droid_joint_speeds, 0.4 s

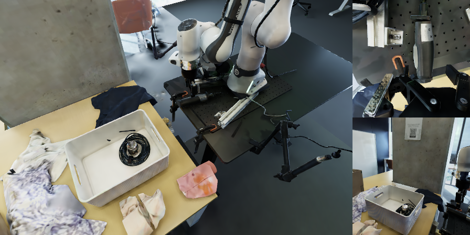R joints -12 -7 2 -170 0 157 1, 290 -54 206, -10 2 -99, 21 98 -1, 74. Camera 669 495 868, -28 -53 -80, -88 47 0

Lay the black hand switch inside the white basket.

[0.00, 0.29, -0.01, 0.01, -0.05, 0.27, 0.03, 0.16]
